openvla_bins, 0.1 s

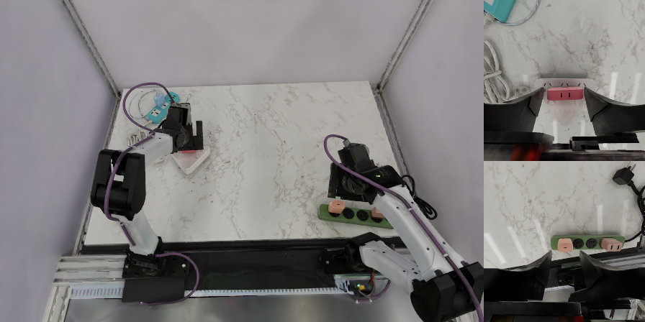R 307 98 892, 10 5 99, 99 11 -11, 59. L -202 -61 1078, 0 -14 99, 100 -3 0, 85. Camera 956, -3 -52 -86

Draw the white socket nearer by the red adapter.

128 128 128 128 128 128 177 128 128 128 128 128 128 255
